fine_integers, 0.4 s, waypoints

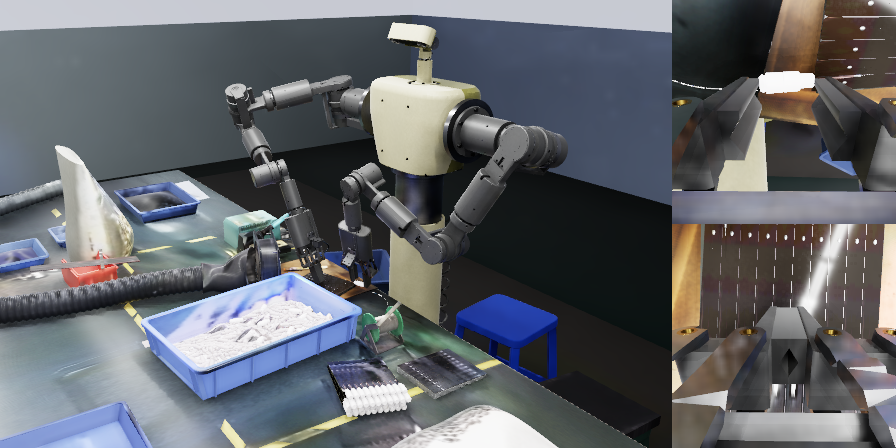R 253 -146 32, -13 36 -92, 94 35 1, 0. L 170 -47 42, -28 -23 -93, 32 -94 13, 35. Camera 1243 1419 878, -52 -78 -34, -83 56 0
25308,-14622,3200,-15997,-23010,-3293,0,16988,-4678,4244,28838,4469,-4770,3463

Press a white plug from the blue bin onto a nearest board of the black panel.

25314,-14628,3214,-16012,-22997,-3299,0,16994,-4583,3933,28844,4524,-4786,3032
